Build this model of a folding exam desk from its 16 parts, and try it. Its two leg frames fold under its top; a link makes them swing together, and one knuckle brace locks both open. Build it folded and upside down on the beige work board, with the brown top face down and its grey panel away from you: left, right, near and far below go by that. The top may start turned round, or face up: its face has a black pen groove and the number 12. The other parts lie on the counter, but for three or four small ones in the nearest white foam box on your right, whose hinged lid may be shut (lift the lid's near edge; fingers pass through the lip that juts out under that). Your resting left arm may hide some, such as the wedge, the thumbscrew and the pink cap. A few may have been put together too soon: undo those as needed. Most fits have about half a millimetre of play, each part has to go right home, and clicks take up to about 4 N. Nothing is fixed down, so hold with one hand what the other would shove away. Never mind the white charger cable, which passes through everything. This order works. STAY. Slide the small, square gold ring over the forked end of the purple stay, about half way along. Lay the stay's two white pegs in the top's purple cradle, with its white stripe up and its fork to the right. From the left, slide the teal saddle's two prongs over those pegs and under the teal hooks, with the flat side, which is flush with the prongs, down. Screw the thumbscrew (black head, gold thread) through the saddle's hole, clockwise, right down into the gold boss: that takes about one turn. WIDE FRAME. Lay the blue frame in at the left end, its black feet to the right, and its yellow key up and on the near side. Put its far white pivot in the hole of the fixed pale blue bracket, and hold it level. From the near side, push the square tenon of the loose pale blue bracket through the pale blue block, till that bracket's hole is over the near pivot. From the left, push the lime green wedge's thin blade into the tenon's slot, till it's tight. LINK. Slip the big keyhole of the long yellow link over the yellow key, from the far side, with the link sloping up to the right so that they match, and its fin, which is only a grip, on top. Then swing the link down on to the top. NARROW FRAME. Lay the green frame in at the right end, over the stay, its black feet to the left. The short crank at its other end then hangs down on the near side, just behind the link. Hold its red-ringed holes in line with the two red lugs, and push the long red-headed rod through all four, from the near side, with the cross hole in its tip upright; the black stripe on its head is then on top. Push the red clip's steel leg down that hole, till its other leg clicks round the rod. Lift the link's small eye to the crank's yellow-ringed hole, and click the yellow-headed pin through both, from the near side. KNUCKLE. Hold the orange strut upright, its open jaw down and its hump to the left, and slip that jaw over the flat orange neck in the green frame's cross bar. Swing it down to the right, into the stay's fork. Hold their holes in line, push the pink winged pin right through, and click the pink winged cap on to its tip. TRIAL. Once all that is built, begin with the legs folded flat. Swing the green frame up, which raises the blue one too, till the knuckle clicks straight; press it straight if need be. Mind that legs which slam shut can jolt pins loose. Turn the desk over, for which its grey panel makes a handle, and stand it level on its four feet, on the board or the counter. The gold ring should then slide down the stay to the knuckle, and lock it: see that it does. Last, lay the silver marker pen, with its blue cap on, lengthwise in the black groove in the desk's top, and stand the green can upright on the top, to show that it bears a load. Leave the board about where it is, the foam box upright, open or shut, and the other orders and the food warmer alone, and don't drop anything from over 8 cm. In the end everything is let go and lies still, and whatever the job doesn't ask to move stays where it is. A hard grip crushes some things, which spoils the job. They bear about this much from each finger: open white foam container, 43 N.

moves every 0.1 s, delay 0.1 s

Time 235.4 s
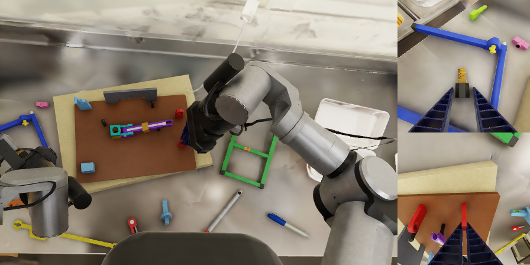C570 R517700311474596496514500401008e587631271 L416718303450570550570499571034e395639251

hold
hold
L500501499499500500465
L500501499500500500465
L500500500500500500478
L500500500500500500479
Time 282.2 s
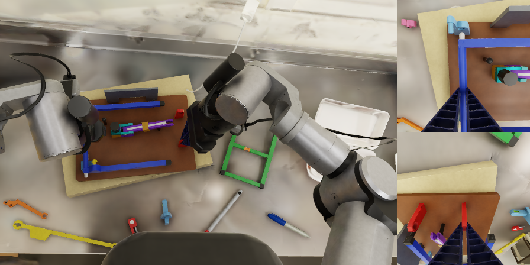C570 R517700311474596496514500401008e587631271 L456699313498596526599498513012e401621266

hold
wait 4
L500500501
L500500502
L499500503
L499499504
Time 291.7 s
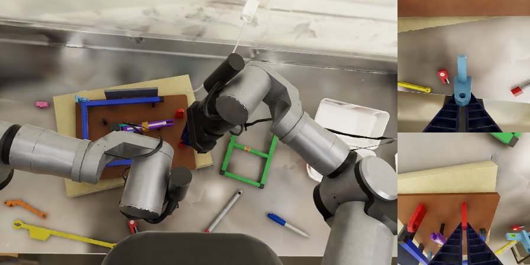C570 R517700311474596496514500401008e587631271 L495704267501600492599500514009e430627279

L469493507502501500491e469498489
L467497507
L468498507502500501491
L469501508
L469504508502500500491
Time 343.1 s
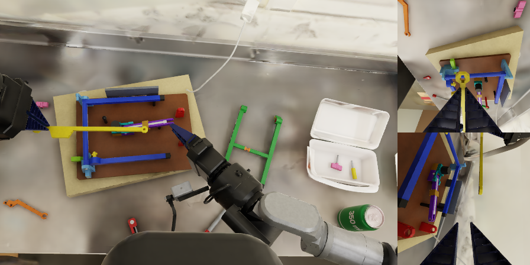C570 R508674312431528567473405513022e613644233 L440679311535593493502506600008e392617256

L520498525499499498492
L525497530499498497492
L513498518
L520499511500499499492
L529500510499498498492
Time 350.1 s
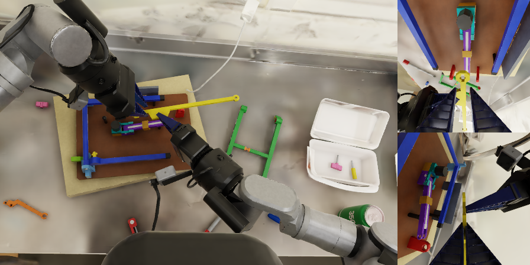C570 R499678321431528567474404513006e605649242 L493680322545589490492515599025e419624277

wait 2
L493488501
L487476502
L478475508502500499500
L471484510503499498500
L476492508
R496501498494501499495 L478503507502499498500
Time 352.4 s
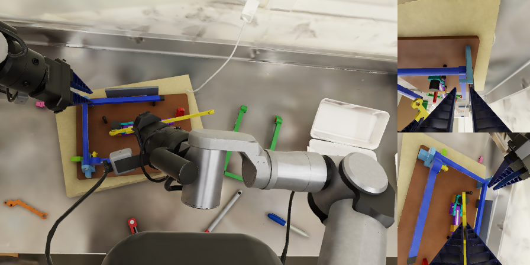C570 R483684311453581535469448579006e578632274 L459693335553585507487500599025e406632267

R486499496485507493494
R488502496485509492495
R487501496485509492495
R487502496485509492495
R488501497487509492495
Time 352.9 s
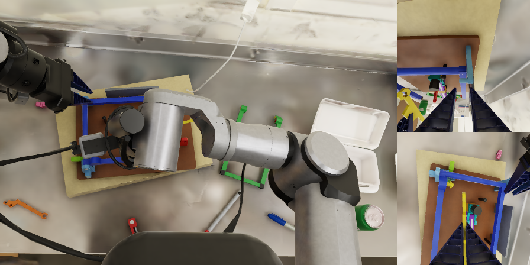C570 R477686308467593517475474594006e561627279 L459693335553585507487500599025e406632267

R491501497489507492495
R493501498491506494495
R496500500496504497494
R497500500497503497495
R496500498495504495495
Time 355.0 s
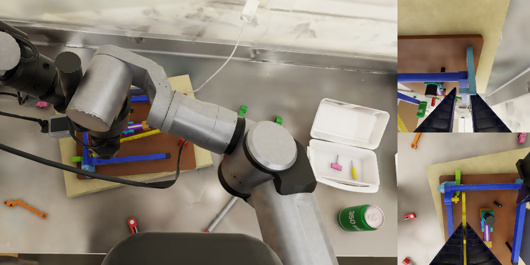C570 R471687305483598497488500599006e538618279 L463698335553584507487500599025e409634267

L503506500
L501503500
hold
hold
hold
L500501500499500501475
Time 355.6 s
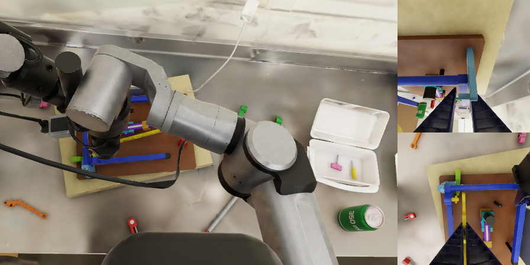C570 R471687305483598497488500599006e538618279 L463700335553585507487500599019e410635268

L500501500499500501475
L500500501500500500487
L500500500500500500488
L500500500500500500488
L500500500500500500488
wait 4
R501499499
R502499499501499499494
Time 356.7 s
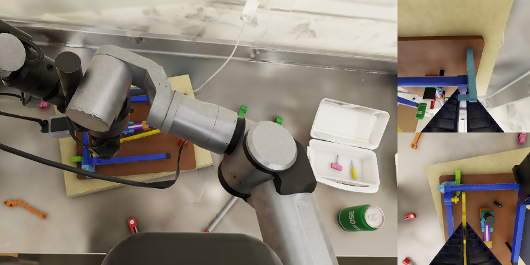C570 R471687304483598497488500599006e539618279 L463700336553585507487500599012e410635268

R503499497
R503500496
R502501498e504493502
Re502492502
hold
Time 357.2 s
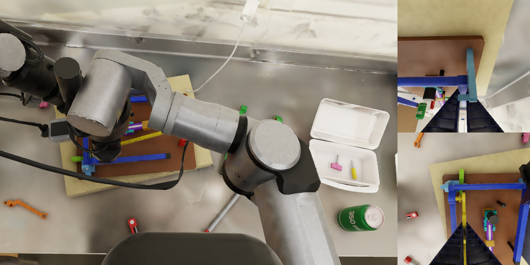C570 R472686303484599498487500599006e539617280 L463700336553585507487500599012e410635268

hold
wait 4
R500500499
R500499498
R501500497
R501500496
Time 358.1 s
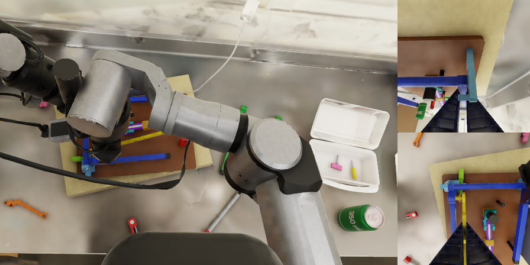C570 R472686303483599498487500599006e540616280 L463700336553585506487500599012e410635268

R501500494
R501500493e503493502
R501500492e504492502
R501500495
R500500496
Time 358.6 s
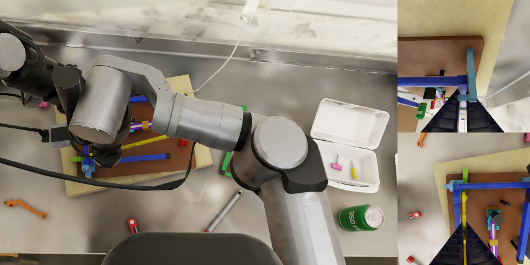C570 R473686300484599498487500599006e541614280 L463700335553585506487500599012e410635268

hold
hold
hold
R501501500499500502494
R502502500499500505494
R502503500499500508494
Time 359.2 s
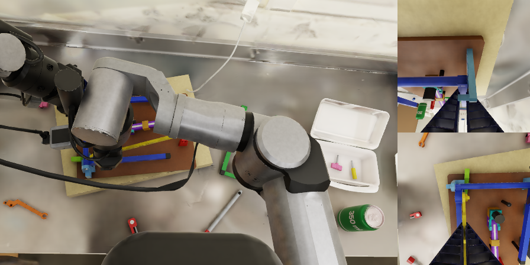C570 R473687300479598497487500599006e547617281 L463700336553585507487500599012e410635268

R503503500499500510495
R504505500498500513494
R504506500497500516494
R504506500497500516494
R503506499497500516494
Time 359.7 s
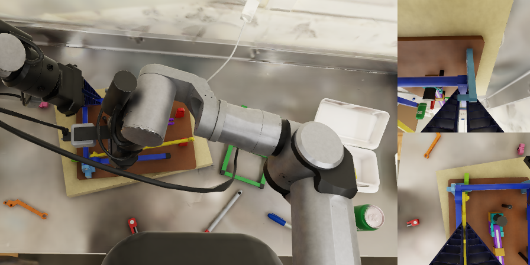C570 R475689300457590495488500599006e562623280 L463700336553585507487500599012e410635268

R503507499497500516494
R503507499497500517494
R502504499498500510495
R501504499498501508494
R501505500498500512494
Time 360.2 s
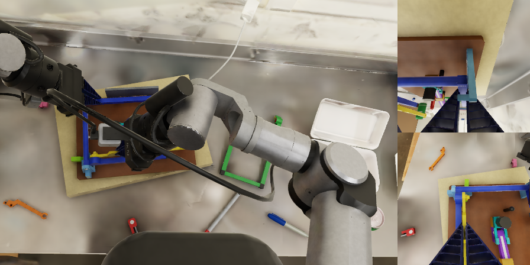C570 R476692300438578493487499599006e576634275 L463700336553585507487500599012e410635268

R501505500498500510494
R501504499498501510494
R501505499498500513495
R501505499497500510494
R500502500498501504495
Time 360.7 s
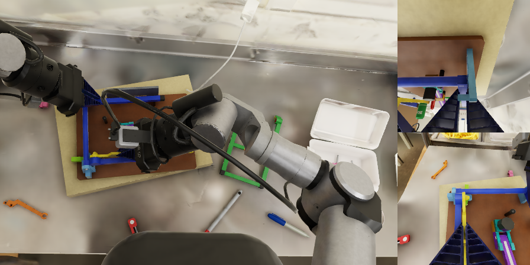C570 R476694300423563491487499599006e582641269 L464700335553585506487501599012e410635268

hold
hold
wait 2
R500500500500500500514 L500500500500500500514
R500500500500500500512 L500500500500500500514
R500500500500500500509 L500500500500500500512
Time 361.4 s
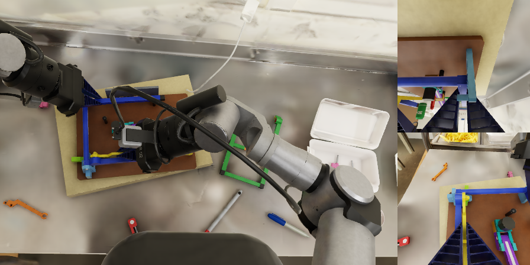C570 R476694300423563491488499599016e583642268 L463700336553585507487500599023e410635268

hold
hold
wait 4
R512492502 L494490499
R524483504 L488480498
R533487506500502496500 L487478499
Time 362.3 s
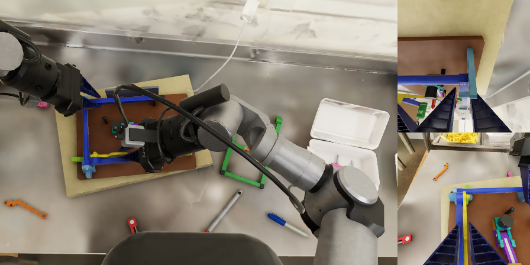C570 R483691301423563491489500599017e587640267 L460695335553585506487500599025e408633267

R535495504500503493500 L490482499
R536499504500503492500 L491483499
R522499503500502496500 L494489500
R522499503500503496500 L494489500
R531500503500504494500 L492486498
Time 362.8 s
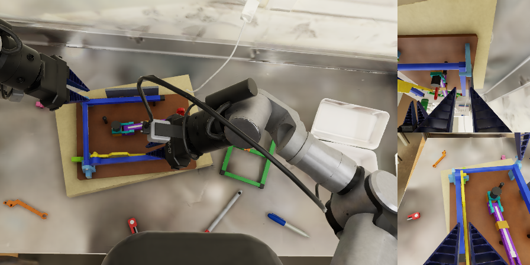C570 R496690302429570494493502600017e595634265 L457689334553585506487501599025e405630267

R537501506501504492500 L490483499
R523501503500502495500 L494489500
R523501503500503495500e509498494 L498496500
R531502504500504493500e513496491
R537504505501505492500
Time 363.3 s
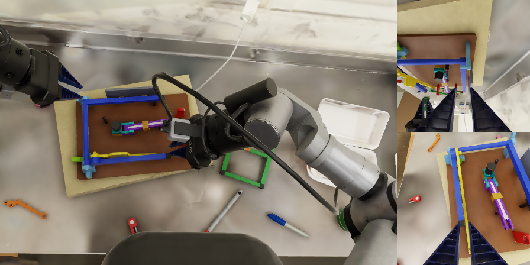C570 R513691303439579499501502600017e602630261 L454685334553585506487500599025e404628266

R523502503501503496500
R523504502500503496500
R530507503500504494500
R537508505501505492500
R523505502501503495500
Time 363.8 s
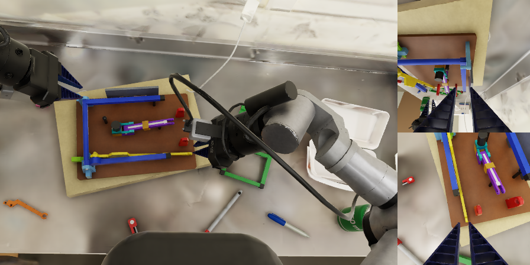C570 R527694305447585504508501600017e608626256 L454685334553585507487500599025e404628266

R522507501500503495500
R530510503500504494500
R537512504501505492500
R524508503501503495500
R522508501500503496500
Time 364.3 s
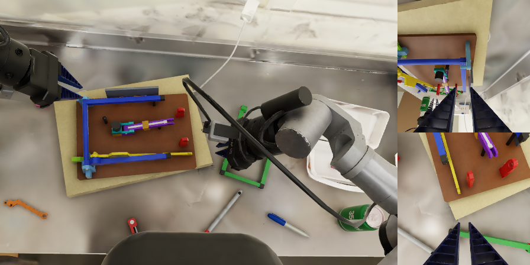C570 R541698306455589507515499599017e612623252 L454685334553585507487500599025e404628266

R530511503501505494500
R536513504501506492500
R522508502500503496500
R522508502501503496500e505502493
R531511504502505494500
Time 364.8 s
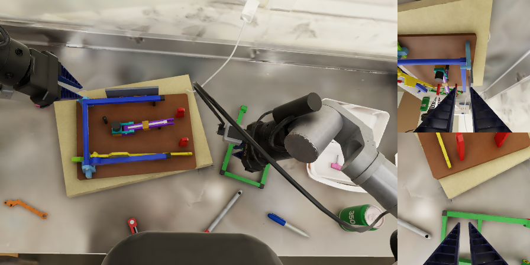C570 R553702307464593512521496598017e614622249 L454685334553585507487500599025e404628266

R533511503501505493500
R522507503501503496500
R519507502501503497500
R520507502501504496500
R519506502501503496500
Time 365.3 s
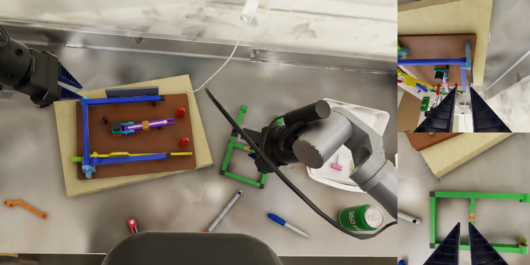C570 R565707308473595516527492596017e616622246 L454685334553585507487500599025e404628266

R515505502501502497500
R513504501
R510503501500502498500
R509503501
R509503501500501499500
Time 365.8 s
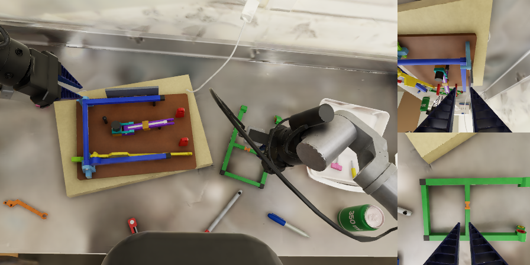C570 R571709309477596517529490595017e617621244 L454685334553585507487500599025e404628266

R509503501500502498500
R509503501
R506502500
R503501500
hold
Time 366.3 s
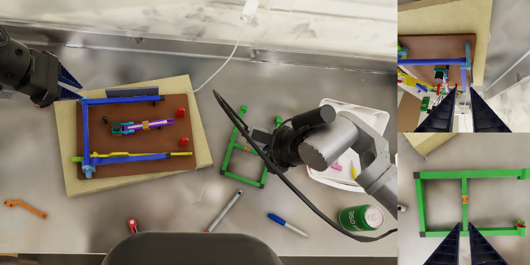C570 R573709309479596517530490595017e617621244 L454685334553585507487500599025e404628266

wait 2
R500506502501500500507
R498511503501500500507
R497513502
R498509502
R499507502
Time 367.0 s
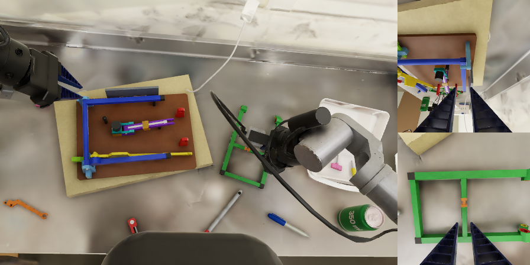C570 R572713310479596518531489595023e616623245 L454685334553585507487500599025e404628266

R499507501
R499508501
R499508501
R499505501
R499504501
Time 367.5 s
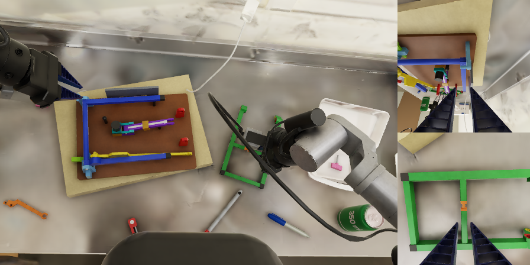C570 R572717311479596518531489595023e615626245 L454685334553585507487500599025e404628266

R499504501
R499503500
hold
hold
hold
R500501500500500499477
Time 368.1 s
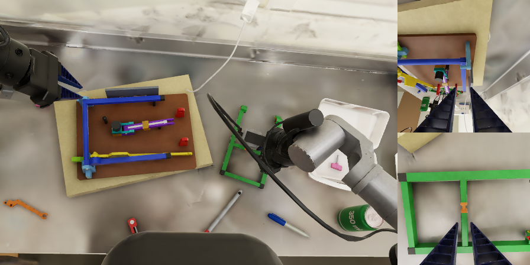C570 R571718311479596518531489595023e615626246 L454685334553585507487500599025e404628266

R500500500500500499477
R499499500500500500489
R499499501500500500490
R500500501500500500490
R500500500500500500490
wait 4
R499485500 L497499496504506503500
R498470500500501500490 L494499491508512506500
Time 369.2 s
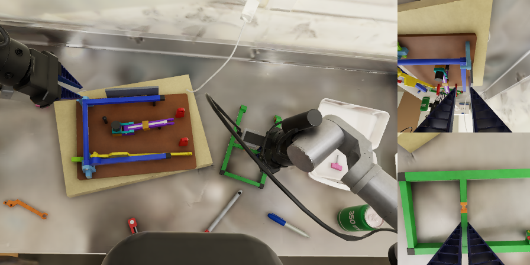C570 R571714310479596517531490594010e615625246 L453685333551586507493496600025e403627265

R498475504 L495500493505508505500
R490479502500505500490 L497500495504506504500
R482475500498510500490 L496500494505508504500
R476469503500510501490 L495501492505510505500
R483480502500506501490 L496501495503506503500
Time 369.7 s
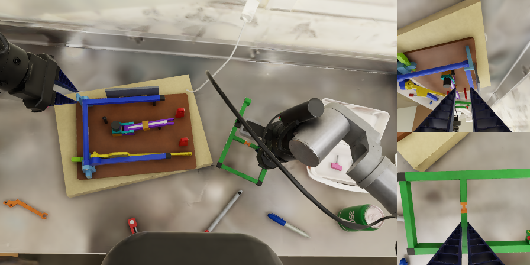C570 R565702311481596519544491589010e614621249 L451684330546589508508487599025e399626263

R483481501499506500490 L497501495503506503500
R480476501499510500490 L495501493504509505500
R474470503500510501490 L495500492505510505500
R483480501500506501490 L497500494503506503500
R481482502500507501490 L496501495503506504500
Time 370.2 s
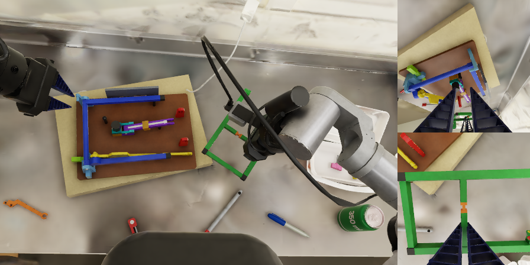C570 R556691311484597520558493581010e610619256 L449684328541591509522481596025e397624261

R476480500499511500490 L495500494505509505500
R468476502500510501490 L495500492505510505500
R480485501500506501490 L497501495503506503500
R478491501500506500490 L497500495502506503500
R470492500499510500490 L495500494503509505500
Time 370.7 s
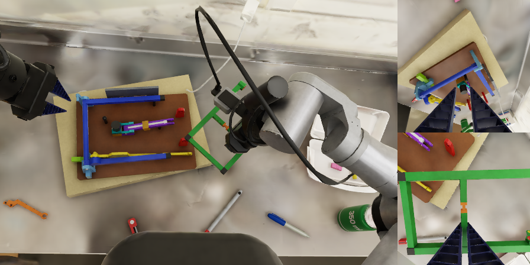C570 R546684312487597521570494571010e604619263 L447684325537592510534476591025e395623259

R463490502500511501490 L494500493504510506500
R479494503500507500490 L497500495503507503500
R478500502500507500490 L497501494503507503500
R471503501500511500490 L495501493503509505500
R463504500500511501490 L495500493504510505500
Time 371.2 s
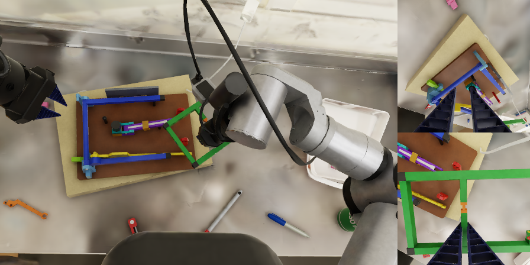C570 R528683312490597523583496555010e591620272 L444684322530595511552474581025e393622257

R477502502500507500490e481494511 L497500495502506503500
R478503502500507500490e480492510 L496500495502506504500
R471504503500511501490 L495500494503509505500
R464506501500511501490 L495500492503511505500
R478504501500507500490 L496501494502507504500
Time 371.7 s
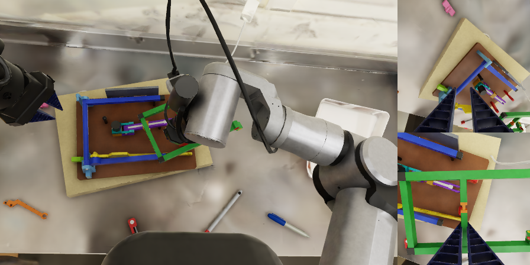C570 R515685313492597524591498541010e578620278 L442684320526596512564473572025e392620256

R478504501500507500490 L496501494502507504500
R471505502500511500490e470494507 L495501493502509505500e499502497
R464505501500511501490e464493507 L495501492502510506500e498502497
R478503503501507500490 L499500495502507503500
R478504502501507500490 L497500495502507503500
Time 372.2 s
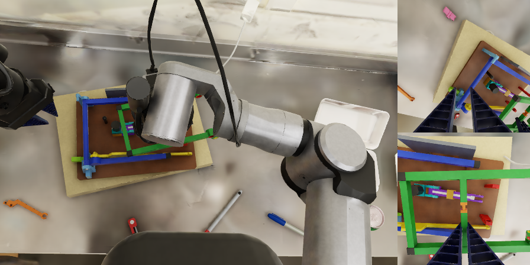C570 R501687314495597524596499527010e563620281 L440684317521597513575476562025e391620255

R470505502501511501490 L495500494502509505500
R467505501500511501490 L495499494502509505500
R478504502500507501490 L497500495502507503500
R491501502501503500490 L494500493502510505500
R499500502e498491501 L493500490502515508500
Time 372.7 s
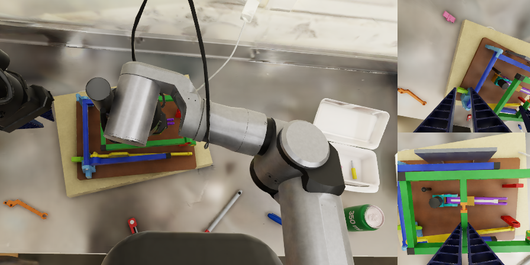C570 R490689314497597525599500512010e552620281 L437683314515598514585480548025e390618253

Re500489502 L492499489503516509500
R501499503 L492499489503516509500
L492500489502515508500
L494501490501513507500
L494501492500510506500
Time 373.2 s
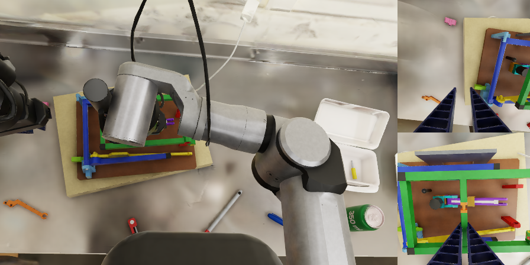C570 R489689315497597526599500512010e552618282 L433683309505599516598492520025e388615251

L497501495500506503500
L497499496500505503500
L496500495500508504500
L496500494501509505500
Re501494501 L496500494501508505500
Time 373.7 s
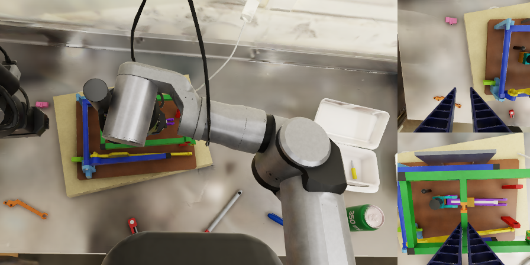C570 R489689314497597526599500512010e552618282 L431683306500599517600499507025e387614251

Re501494501 L498500496500504503500
R502499502
hold
hold
hold
hold
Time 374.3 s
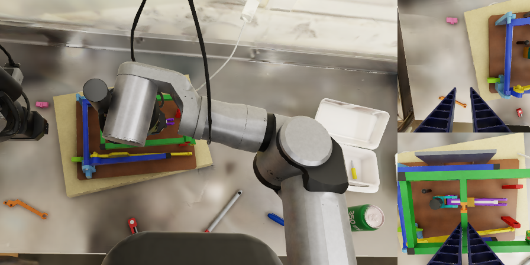C570 R490689315497597526599499512010e552617282 L431683306499599517600500505025e387614250

hold
hold
hold
R500501499499500500490
R500501498498499500490
R500504499
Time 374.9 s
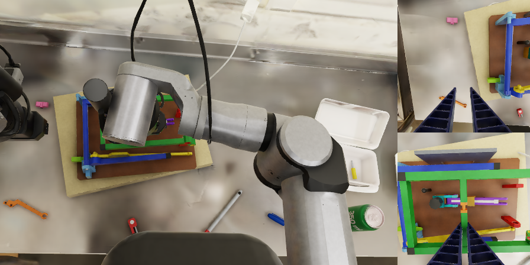C570 R490689314497597525599500513010e552617282 L431683306499599517600501505025e387614250

R499506499
R500505499
R500503500
hold
hold
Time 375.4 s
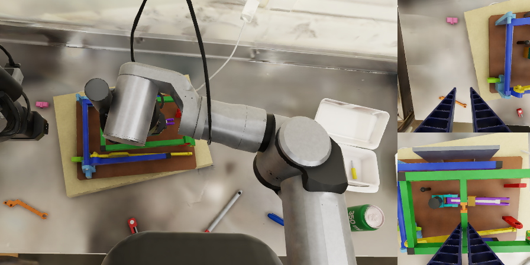C570 R489691314497597524599500513010e552617282 L431683306499599517600501505025e387614250

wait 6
R500502500
R500503500
R500504500
R500506500
R500507500500500501490
R500506499
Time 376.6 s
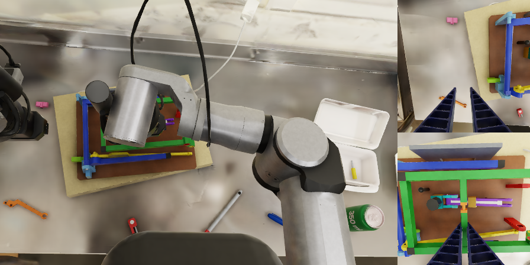C570 R489693314496597524599501513010e552619281 L431683306499599517600501505025e387614250

R501506499500500501490
R501507500500501502490
R501506500
R501506500
R500506500499500501490
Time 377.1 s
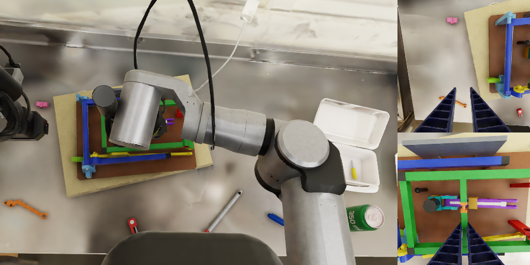C570 R489697314494597524599503513010e553621281 L431683306499599517600501505025e387614250

R500506499
R500506500500500501490
R500507500
R500506499499500501490
R500506499
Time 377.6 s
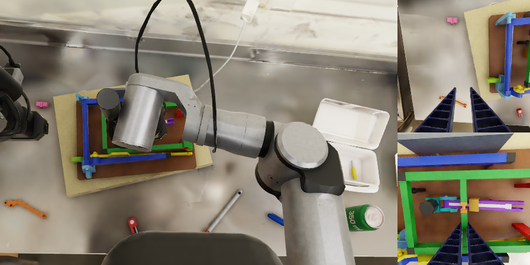C570 R489700314493597523599504513010e554623281 L431683306499599517600501505025e387614250

R500506500500500502490
R500506500
R501503500
hold
R500500500
